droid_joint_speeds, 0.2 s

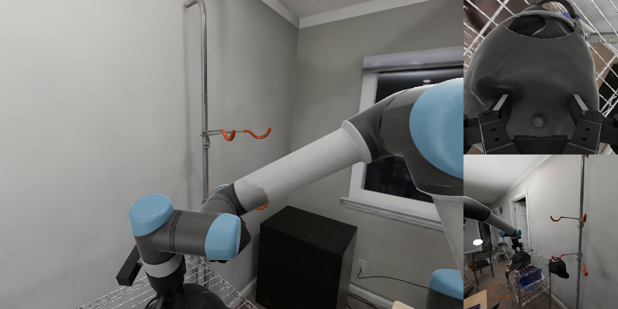R joints -145 -65 95 -121 -108 -2, 476 404 129, 19 -25 -95, 58 -75 31, 60. Camera 59 636 576, 70 -69 -18, -70 -71 1

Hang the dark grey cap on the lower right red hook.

[0.00, 0.01, 0.01, -0.03, 0.00, 0.00, 0.29]
